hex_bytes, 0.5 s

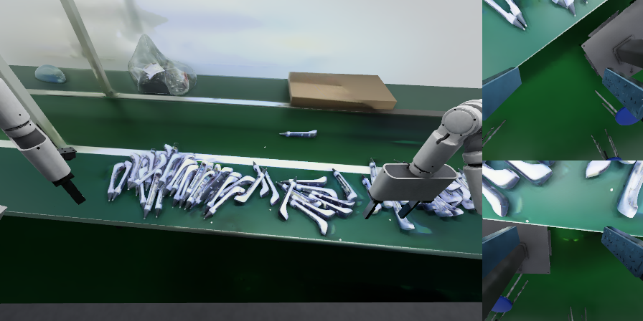R 410 573 341, -1 100 -3, 100 1 2, 94. L -431 472 351, 3 100 -5, 78 -6 -63, 94. Base. Camera 709, 0 72 69, 100 -1 0

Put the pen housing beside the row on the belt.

800800800800800800000800800800800800800000934818853
